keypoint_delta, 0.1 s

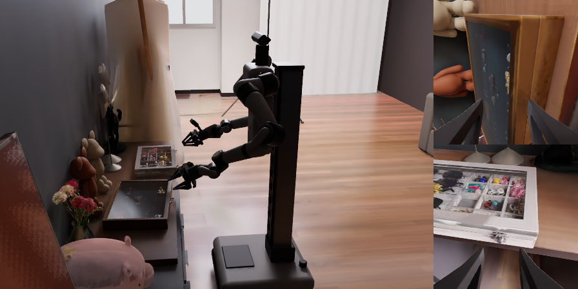R -176 789 2186, -91 34 -25, -26 0 96, 35. L -193 793 1674, -89 46 -3, 45 89 3, 44. Base. Camera 853, 0 34 94, 100 0 0

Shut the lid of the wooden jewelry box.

R500500500501500495499500504 L507487501508509501500504501 B500500500
